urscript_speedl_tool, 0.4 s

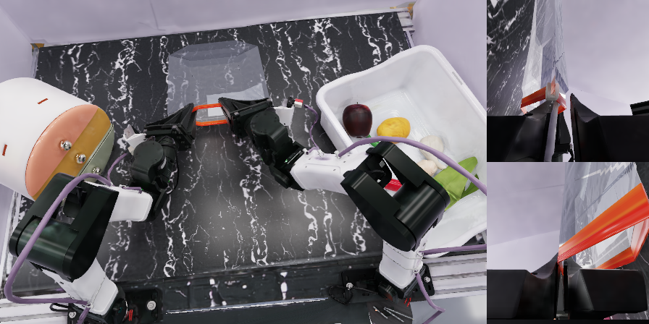R -47 705 417, -40 24 88, 3 97 -25, 1. L -140 713 396, 13 14 98, -30 -94 18, 17. Camera 825, -1 94 35, 100 1 0

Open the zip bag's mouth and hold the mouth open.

speedl(in_tool([0.002, 0.004, 0.000, -0.01, 0.00, 0.00]), a=5) # right
rq_move(255) # right
speedl(in_tool([0.001, 0.000, 0.001, 0.00, 0.00, 0.01]), a=5) # left
rq_move(255) # left
